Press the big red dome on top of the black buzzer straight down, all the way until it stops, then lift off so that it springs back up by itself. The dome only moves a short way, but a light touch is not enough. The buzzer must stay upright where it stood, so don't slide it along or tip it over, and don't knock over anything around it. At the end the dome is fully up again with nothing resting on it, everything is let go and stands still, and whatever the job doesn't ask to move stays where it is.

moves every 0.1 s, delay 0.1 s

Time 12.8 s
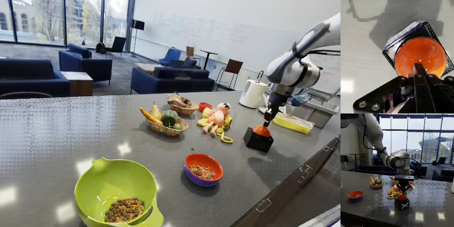C524 R642583444503600499425502433000e630449349

R493504495500501503500
R493503494500501503500
R493503494500501503500
R494503494
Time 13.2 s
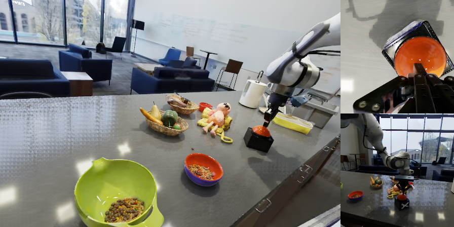C524 R642583444503600500425502434000e630449349

R495503494
R495502494
R496502494
R497503495
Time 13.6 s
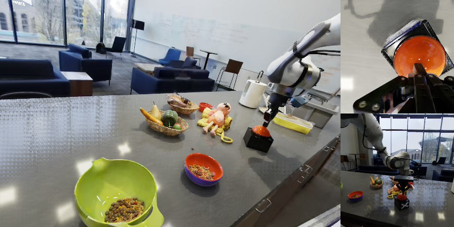C524 R641583444501600501425501434000e630449349

R499503496
R500503497
R500503497
R500502497
R500502497
R500502497
R501502497
R501502497
R501502497
R501502497
R501502497
R501494497
R501486497
R501470497
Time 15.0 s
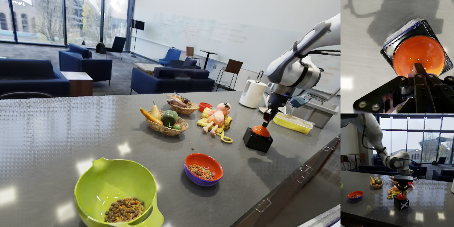C524 R640583443500600501425501434000e630448348

R501453498
R502439500499500499540
R504430501500501499540
R506437503500502498540
